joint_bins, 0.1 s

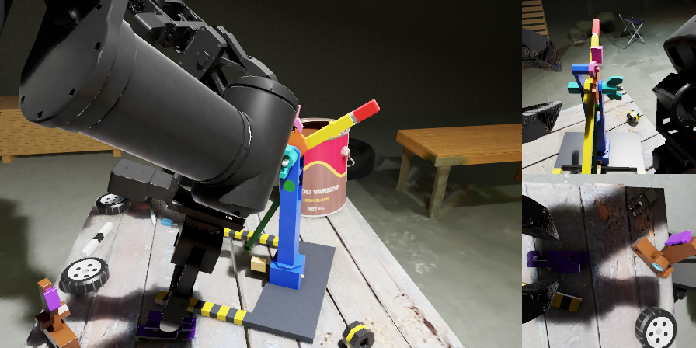R joints 84 -153 -51 -72 -9 -46 60, 369 -139 45, -36 7 -93, 14 99 2, 49. L joints 48 147 52 -124 49 38 1, 541 1 300, 65 -43 -63, -56 30 -77, 39. Camera 424 -588 467, 16 90 -41, 99 -17 0

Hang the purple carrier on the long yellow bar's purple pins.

128 128 128 128 128 128 128 138 128 128 128 128 128 128 128 108
